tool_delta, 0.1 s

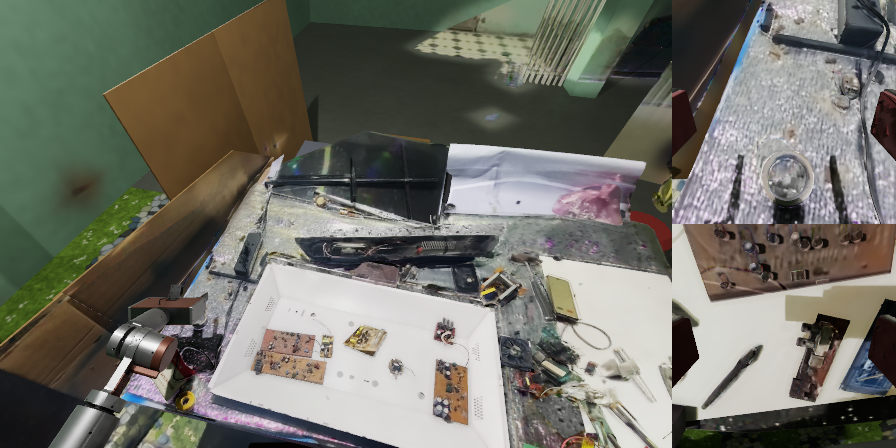R 861 837 89, 1 100 -1, 93 -1 -37, 84. L -420 808 489, -1 68 74, 100 1 1, 84. Base. Camera 922, 0 72 70, 100 0 0

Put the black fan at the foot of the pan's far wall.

R537458498499500474501 B500500500
